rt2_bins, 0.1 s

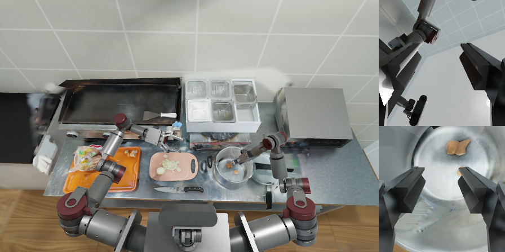R 418 -303 176, 10 24 -97, 34 -92 -20, 40. L 375 47 484, -42 -89 18, 80 -27 54, 48. Camera -109 -4 1399, 55 1 -83, 3 -100 1

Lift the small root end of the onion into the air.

0 128 132 142 140 125 127 8 128 128 128 128 128 128 106
